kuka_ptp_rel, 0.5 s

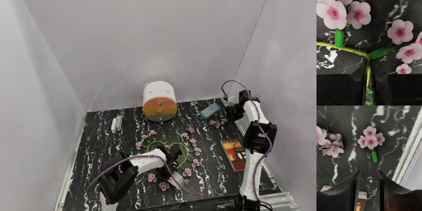R joints -20 140 128 -57 -15 -32, 511 -461 74, 41 11 -90, 27 -96 0, 28. L joints -53 113 74 -50 7 84, 222 29 15, -9 -10 -99, -68 74 -1, 5. Camera -93 58 892, 69 -4 -72, -8 -100 -3

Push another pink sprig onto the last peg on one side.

R: PTP_REL {A1 -0.48, A2 1.59, A3 -1.53, A4 1.63, A5 -1.59, A6 -3.56}
R: GRIP(28.8)
L: GRIP(0.0)
